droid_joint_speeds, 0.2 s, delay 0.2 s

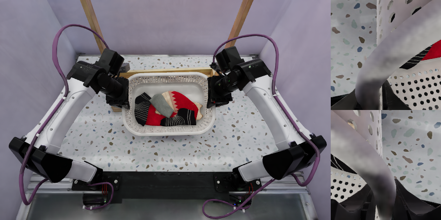R joints 20 86 93 -76 -6 16, 263 -171 230, 29 22 -93, 13 -97 -19, 13. L joints -24 84 91 -76 4 -23, 255 165 231, 31 -21 -93, -7 -98 20, 14. Camera -112 11 859, 48 0 -88, 0 -100 0

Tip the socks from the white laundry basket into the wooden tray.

[-0.13, 0.32, 0.09, 0.81, 0.01, -0.19, 1.00, 0.15, 0.28, 0.04, 0.80, -0.10, 0.25, 1.00]
